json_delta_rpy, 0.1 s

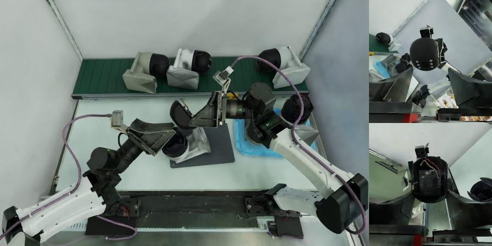R 181 -3 363, 4 100 2, 59 -1 -81, 73. L 155 69 362, 57 -70 42, -66 -10 74, 86. Camera -175 8 951, 51 2 -86, 1 -100 -2

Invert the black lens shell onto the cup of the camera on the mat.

{"right": {"grip": 0.38}, "left": {"position": {"x": 0.7, "y": -2.2, "z": -0.4}, "rotation": {"roll": -0.5, "pitch": 0.4, "yaw": -0.4}, "grip": 1.00}}
